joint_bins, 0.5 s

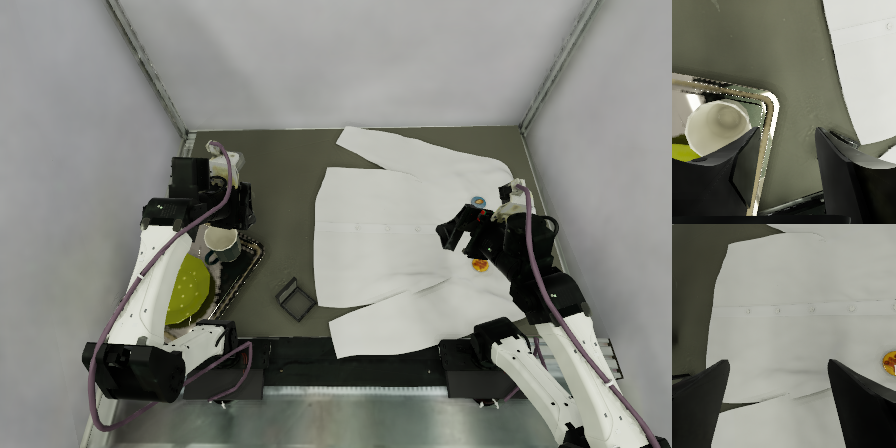R joints 17 31 43 -38 1 26, 216 -228 245, 86 25 -44, 7 -92 -39, 87. L joints -4 63 64 -52 13 5, 269 257 226, 61 -26 -75, -27 -96 12, 49. Camera -176 13 949, 50 3 -86, 1 -100 -3

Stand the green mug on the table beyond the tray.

128 128 128 128 128 128 255 126 134 123 121 110 139 144
